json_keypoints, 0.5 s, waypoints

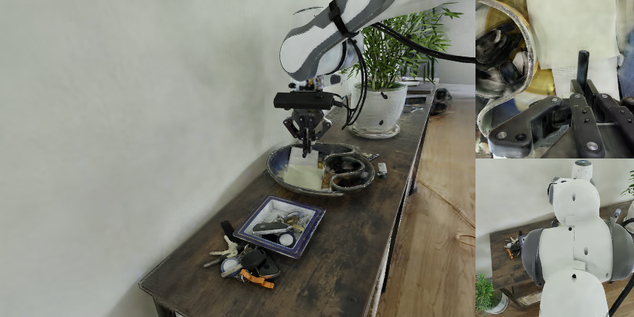R 690 -293 70, -1 -2 -100, 99 15 -2, 10. Camera 400 420 427, 54 -71 -45, -82 -57 -8
{"arm": {"points": [691.9, -290.2, 189.5, 675.8, -294.8, 69.8, 705.1, -290.3, 69.3]}}

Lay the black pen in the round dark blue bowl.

{"arm": {"points": [696.8, -288.6, 170.4, 687.0, -290.4, 50.4, 706.8, -287.6, 50.4]}}
